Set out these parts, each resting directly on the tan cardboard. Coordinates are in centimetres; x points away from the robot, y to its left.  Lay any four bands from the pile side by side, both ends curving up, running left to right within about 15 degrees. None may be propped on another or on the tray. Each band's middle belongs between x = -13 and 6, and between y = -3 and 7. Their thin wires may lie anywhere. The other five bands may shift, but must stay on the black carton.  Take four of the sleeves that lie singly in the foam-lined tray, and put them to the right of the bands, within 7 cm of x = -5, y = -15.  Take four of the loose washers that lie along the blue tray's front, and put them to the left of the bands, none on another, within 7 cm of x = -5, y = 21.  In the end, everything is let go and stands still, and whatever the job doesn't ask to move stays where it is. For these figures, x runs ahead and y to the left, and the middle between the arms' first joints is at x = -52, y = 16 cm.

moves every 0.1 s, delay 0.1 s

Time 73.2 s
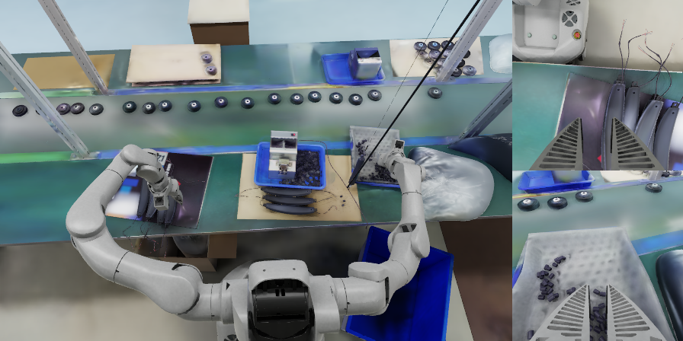C561 R650823451517575564597500475026e611753319 L408808379501600503400501490046e395680314

R500502508 L485501497499503501500
R499501506 L488501498500503500500
R499501505 L490501498
R499502505 L492501497499501500500e502495501
R499501504 L493500498e504493503
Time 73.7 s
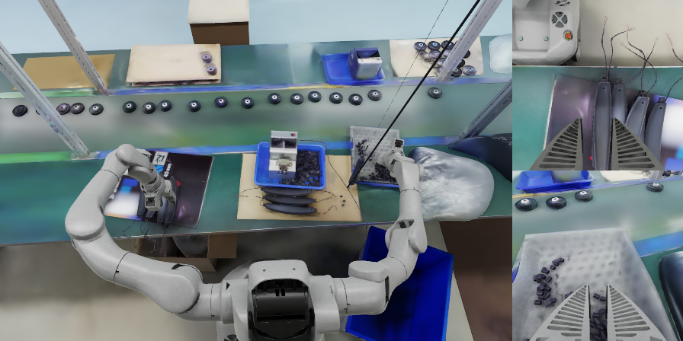C561 R651825454517575564597500475026e609752322 L401809377501600502400501495046e394680313

R498500504 L494496504501502501500
R498501504 L494497504
R498501504 L494499500
R499500503 L496499499500501500500
R499500502 L497499499e504493503
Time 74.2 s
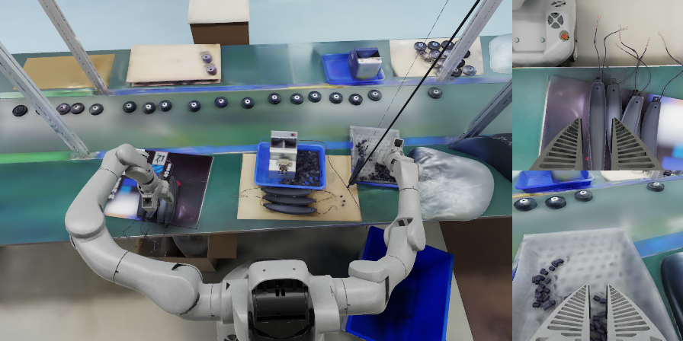C561 R651826455516575564597500475026e608751323 L398809378499600503400499498046e395679314

R498500502 Le505493503
R498500502 L500495506
R498500502 L501497504
hold
hold
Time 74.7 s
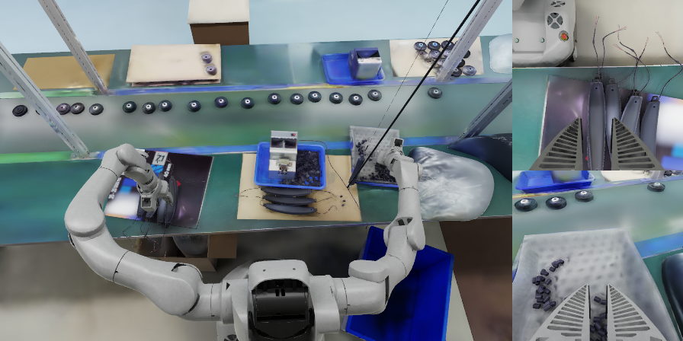C561 R651826455516575565597501475026e608751324 L398808378500600503400500498046e396677315

hold
hold
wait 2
R500502500500501500491 L500509492494500500500
R500505501500501500491 L501519484487500500500
R501507501500501499495 L500525478484500500492
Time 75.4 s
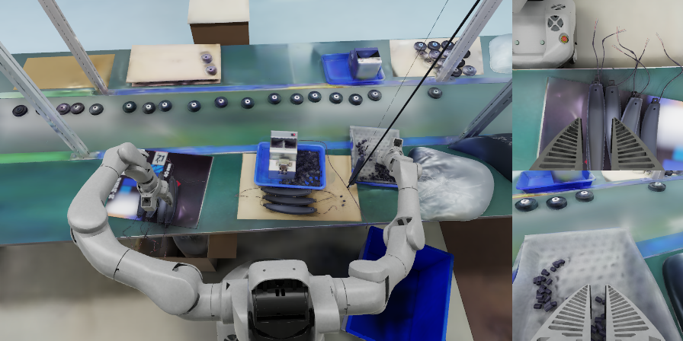C561 R651827456516575565597501475016e607751324 L398811376500600496400500497046e400678320

R501506501 L501524478485500501492
R501504500 L499517484490500501495e530510529
R501503500 L500514488492500501500e527508523
R500503501 L500510497495500501500
R500503501 L501511494495500501500
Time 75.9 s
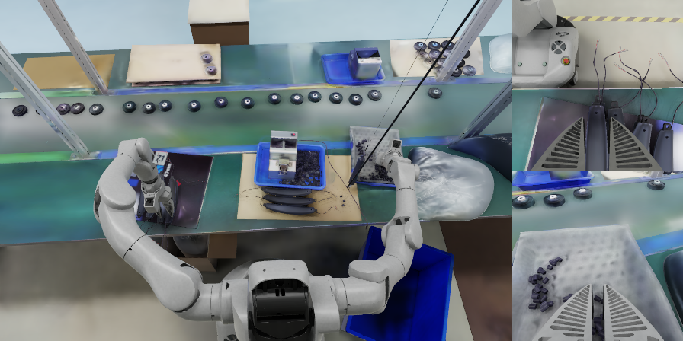C561 R651829456517574564597500474016e606752325 L398819369501598479400500497038e412684334

R500503501 L500511492497500500500
R500502501 L500510494e510501507
R500502500 L500508496e511498506
L504503505
R500502500 L504503503
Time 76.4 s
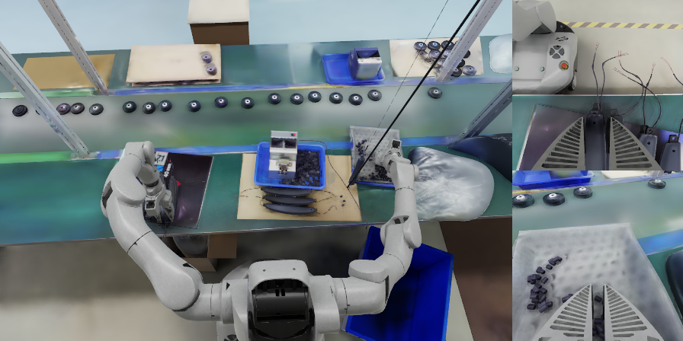C561 R651830456517574565597500474016e605752325 L398824367500597477400500497038e416686338

R500502499 L502505499
R499501498 L502505498e508500504
R499501497 L502505498e509499505
R500502494 L504501503
R500502494 L503501501
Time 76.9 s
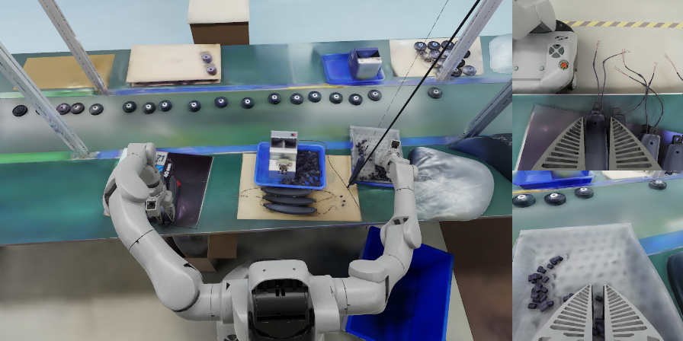C561 R651830456518574565597499475016e606752324 L398825367500597477400500497038e418686339

R500503494 L502502499
R500502495 L501502500500500500495
R500502496 L501501499500500500495
R500503496499500501489 L501501499500500500487
R500503497499500501489 L502501499500500500490
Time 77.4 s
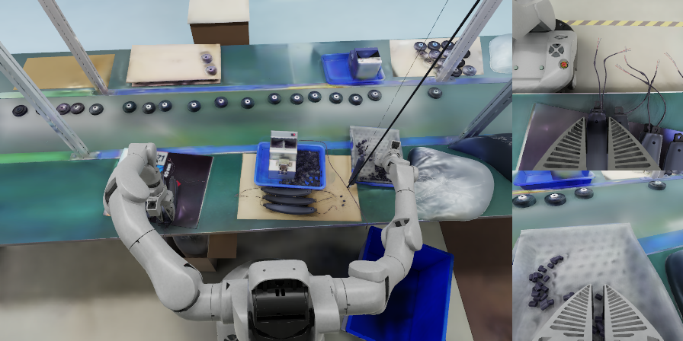C561 R651830455517574565597499475008e606753323 L398826367500597477400499497031e418686339

R500502497 L501501499500500500492
R500502498 L501500500500500500493
R499502498 L501500500500500499493
R499502498
R499502499
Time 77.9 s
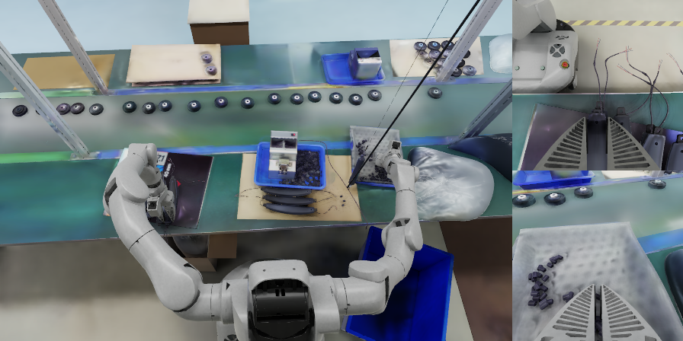C561 R651830455517574565597500475008e606753323 L399826367501597477400500497030e418686339

R500501499
hold
hold
hold
hold
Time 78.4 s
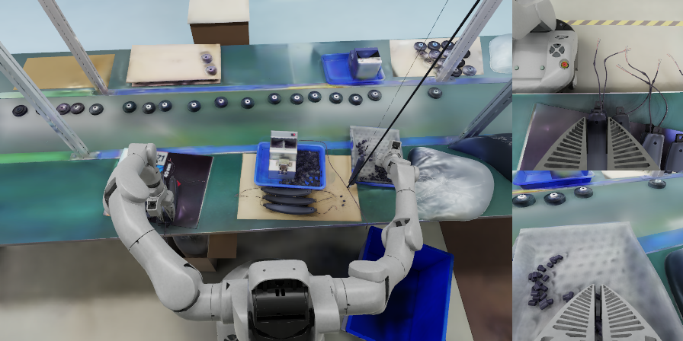C561 R651830455517574565597500475008e607753323 L398826367501597477400500497030e418685339

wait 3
R500497499 L500496499
R500494499 L500491499
R502482491 L502475500500499501490
R504471484 L504462500
R502474474500497499500 L519469501501494500490
R496482468499495499500 L532483501502488500490
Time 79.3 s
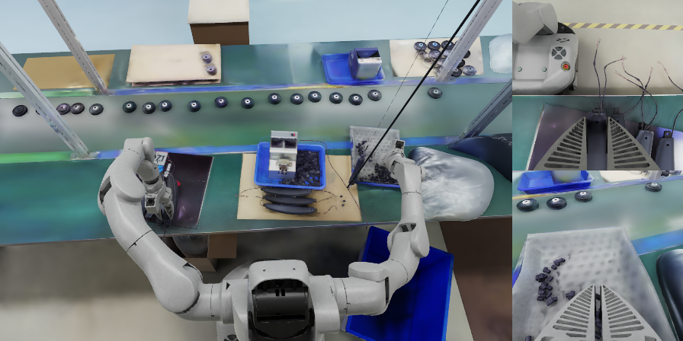C561 R650821449515575565597501476007e612753316 L402815366501597476400499492030e418679337

R498490473499496499500 L525492503502491501490
R495496474499496499500 L526495506502491501490
R491496471500495499500 L533498504502488501490e496490493
R490498469499495499500 L534499503503488501490e490490490
R489501466499495499500 L534500500502487500490
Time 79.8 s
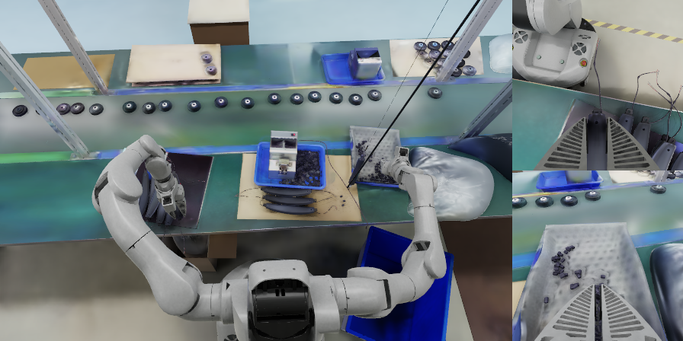C561 R646818435510576565599501484007e621754301 L418814367504598479404499473030e418673335

R489499466499494499500 L536500501502486500490
R488501466499494499500 L534500502502487501490e490495491
R487500468499494500500 L534500502501487501490e484498489
R485500467499494500500 L536501499501485500504
R486500468499494499500 L534503497501486500500
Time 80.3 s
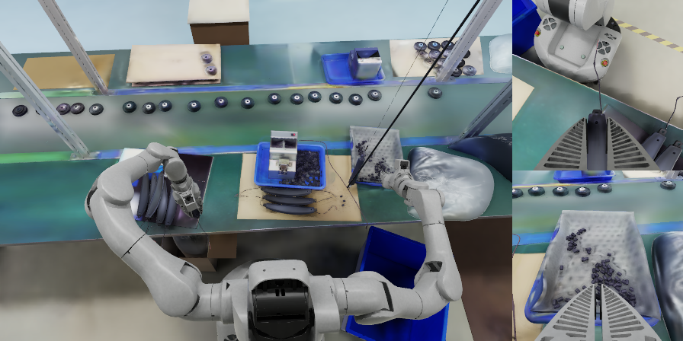C561 R642816419504576565600500493007e627752284 L436814368509598483413499451030e414670331

R483503468499493500500 L535501499501486500490
R481503469500493500500 L535501499500486500490e495502497
R484502471500493499500e499501470 L534501499500487500490e494504498
R481503474500493500500 L533505495499485500504
R478503475500493500500 L534505496499485500500
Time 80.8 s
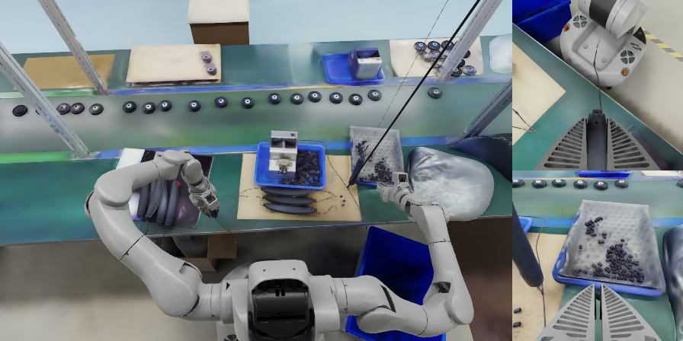C561 R633816404496577564600501505007e629751270 L454815369513598487428500431030e414669330

R479502476500493500500 L534504498500487500490
R477502480501492500500 L534505497500487500490
R475502482502491499500 L535505496499486500490
R474502483502492499500 L533506496499487500504e507507508
R473502485502492500500 L533507496499487500500e507509508
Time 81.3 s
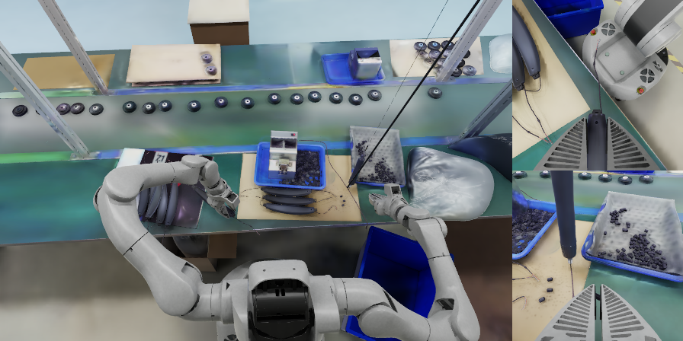C561 R622818393488577562598501517007e628750259 L471816370517598491444502417030e419669333

R471502487502491500500 L533508494498486499490
R472501488503491500500 L531508494498487500490
R471502490503492500500 L532508495498487500490
R471504491503493500500 L533509494498487500504
R472505493503494500500 L529509494498488500500
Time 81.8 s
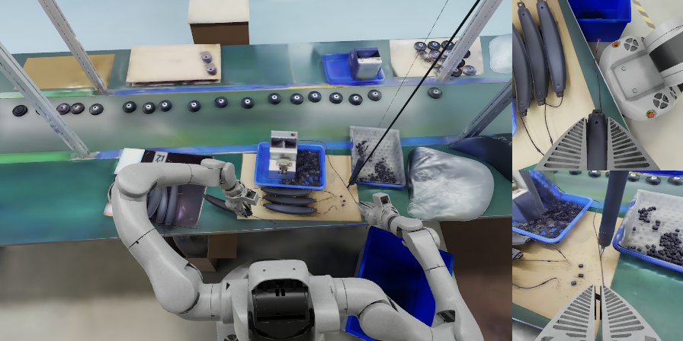C561 R607822384478576561595501532007e627748250 L491818371522597495468502405030e424673338

R482502497502496500500 L517507494498493500490e505511507
R486502500502497500500 L513506495498494500490e503511505
R486503502502498499500 L513506496498493500490
R486503503 L513506496499493500504
R489500504 L511505497499495501500
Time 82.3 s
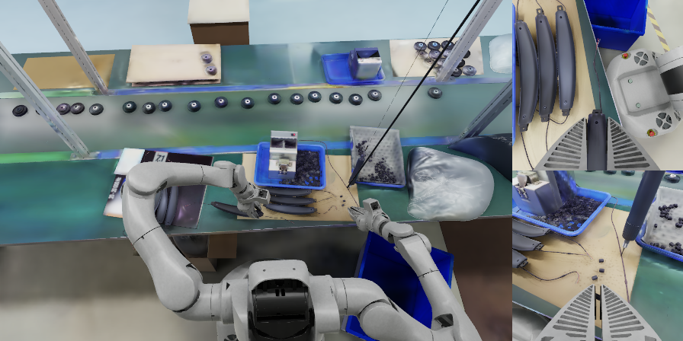C561 R599826381476576560593501536007e626748247 L501820371524597496480501402030e428677342

R492498505 L508504496499496501490
R493498506503499500500 L507503497499497500490
R495497506 L505503497499497500490
R496497506 L504502498499497500504
R496497505 L503502498
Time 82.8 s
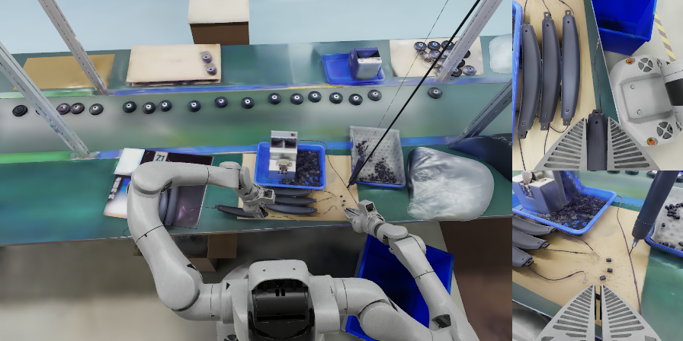C561 R596828380475575561593502537007e625749247 L505821371525597497485501401030e430679343

R496496506 L504502498499498501490
R495496506 L504502497
R497496506 L502502497499498500490e499505501
R499494507 L500502498499499500504e497505500
R500494507 L498502498
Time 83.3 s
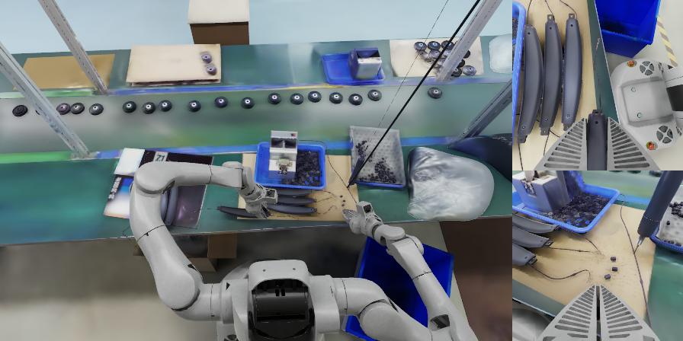C561 R594829380475575561593502537000e625750247 L507821371525597497488500401030e431680344

R500494506502499499505 L497501498500500501490
R500494506502499499505 L497501499
R500500500500500500505 L500500500
R500500500500500500505 L500500500500500500504
R500500500500500500505
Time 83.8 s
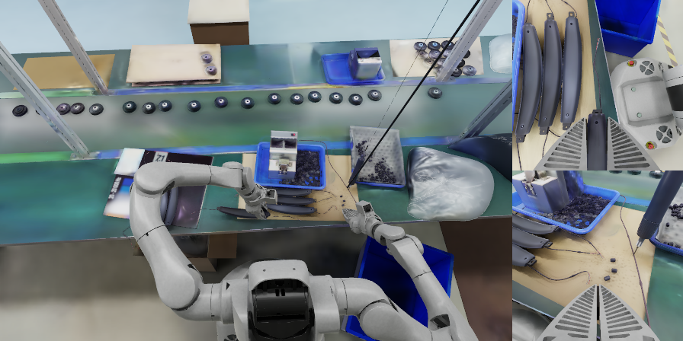C561 R594828380475575561593501537000e625750247 L507821371525597497488500401030e430681344

R500500500500500500505 L499501499500500500490
R500500500500500500505
R500500500500500500505
R501494499500500500510 L500501499500500500504
R502488497499500499510
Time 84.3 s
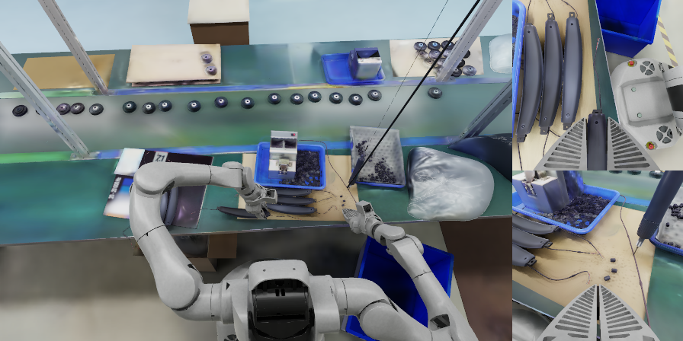C561 R594827381475575561593501537004e625750247 L507822371525597497488500401030e430681344

R501492495499500499525 L499500499500500500490
R501500494498499499521
R503503494498499499511
R503501495 L500500501500500500504
R502501497
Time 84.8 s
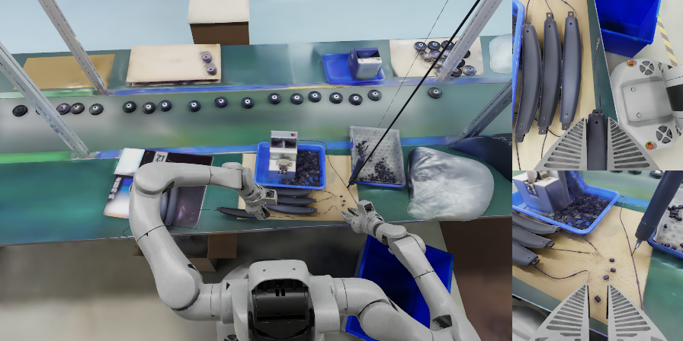C561 R595826379476577560593500538029e626748247 L507822370525597497488500401030e430681344

R501501498 L500499501500500500490
hold
hold
R501500499499493499500 L500500501500500500504
R501500500498485498500 L501500500
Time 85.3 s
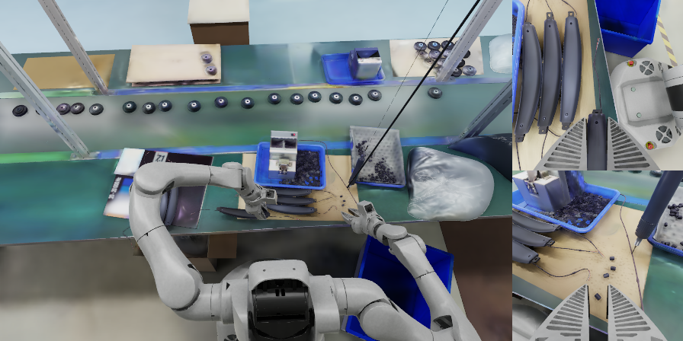C561 R595826378474577558591501541029e627746248 L506822370525597497488500401030e430681344

R502499502499482498500 L501500500500500500490
R501499502499482498500
R501499501500482499500
R501498502500481500500 L500500500500500500504
R501499502501481500500
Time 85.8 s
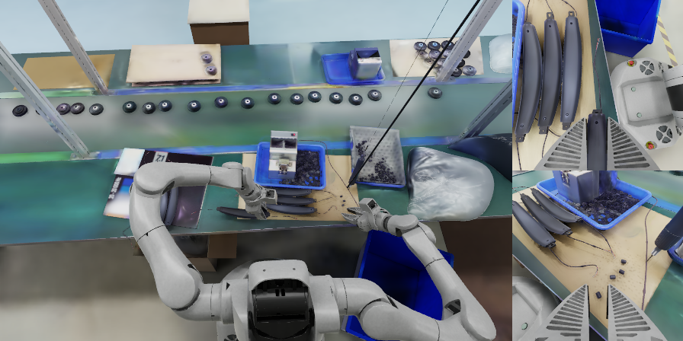C561 R594826377460579546576500565029e633740255 L507822370525597497488500401030e430681344

R501499503502481500500 L500500500500500500490
R500501504502489501487
R501503506502497500487e497509506
R499505504501500500494e495513501 L500500500500500500504
R498502505
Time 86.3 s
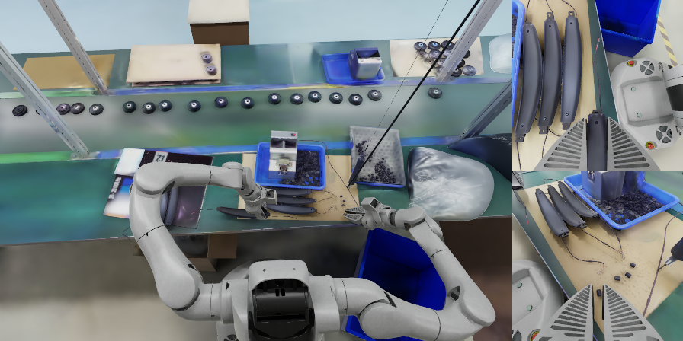C561 R594829377451578539562500579015e635738262 L507822370525597497488500401030e430681344

R499502504 L500500500500500500490
R500504502
R501503502
R500502503e496509501 L500500500500500500504
R500501503e496510500
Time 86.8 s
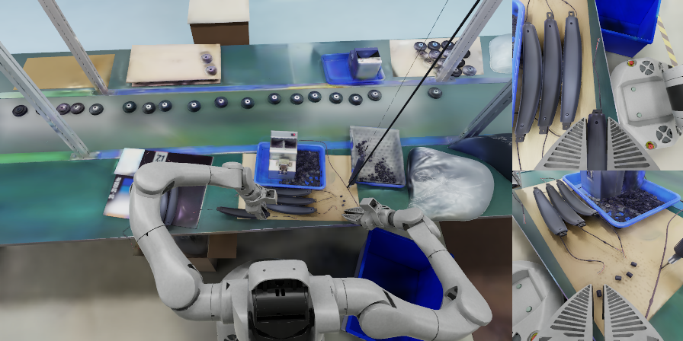C561 R594831378451578539562500579015e634740262 L507822370525597497488500401030e430681344

R498500503 L500500500500500500490
R499501501
hold
R500501500500500500490 L500500500500500500504
R500500501500499500490
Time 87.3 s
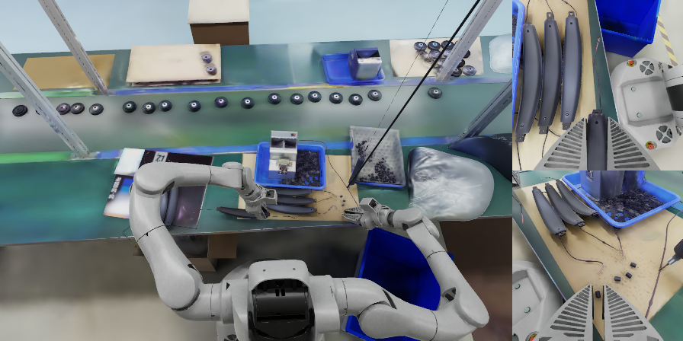C561 R594831378451578539562500579012e633742262 L507822370525597497488500401030e430681344

L500500500500500500490
hold
hold
L500500500500500500504
R500500500500500500506
